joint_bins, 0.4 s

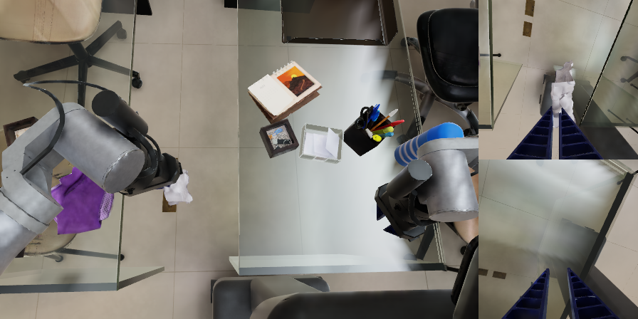R joints -66 -61 80 -130 -73 84 63, 182 -193 88, -15 -18 -97, -90 -38 21, 25. L joints -10 86 -11 -124 88 77 38, 264 310 162, 4 -17 -98, 26 -95 17, 9. Camera 141 198 841, 25 -7 -97, -2 -100 6

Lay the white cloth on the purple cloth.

128 128 128 128 128 128 128 64 147 138 141 152 138 123 160 0
